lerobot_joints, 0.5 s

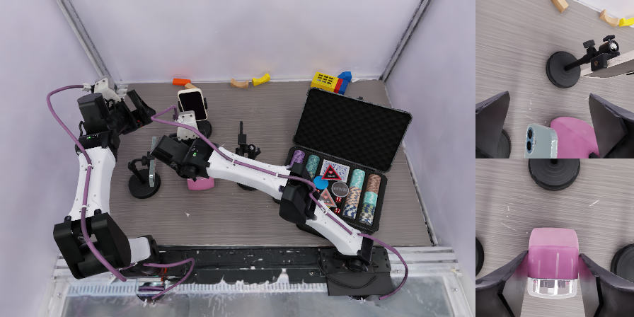R joints 68 138 137 -54 46 46, 310 176 169, 81 9 -58, 12 -99 1, 52. L joints 13 74 62 -17 18 -17, 390 332 251, 88 -12 -47, 9 -91 40, 86. Camera -175 18 965, 50 2 -87, -1 -100 -3
{"right_j1.pos": 67.6, "right_j2.pos": 138.4, "right_j3.pos": 136.5, "right_j4.pos": -53.8, "right_j5.pos": 46.5, "right_j6.pos": 45.7, "right_grip.pos": 60, "left_j1.pos": 12.9, "left_j2.pos": 73.7, "left_j3.pos": 62.0, "left_j4.pos": -17.1, "left_j5.pos": 18.2, "left_j6.pos": -16.8, "left_grip.pos": 99}

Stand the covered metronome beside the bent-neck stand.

{"right_j1.pos": 67.6, "right_j2.pos": 138.0, "right_j3.pos": 136.0, "right_j4.pos": -53.9, "right_j5.pos": 46.3, "right_j6.pos": 45.1, "right_grip.pos": 99, "left_j1.pos": 12.9, "left_j2.pos": 73.7, "left_j3.pos": 62.0, "left_j4.pos": -17.2, "left_j5.pos": 18.2, "left_j6.pos": -16.8, "left_grip.pos": 100}
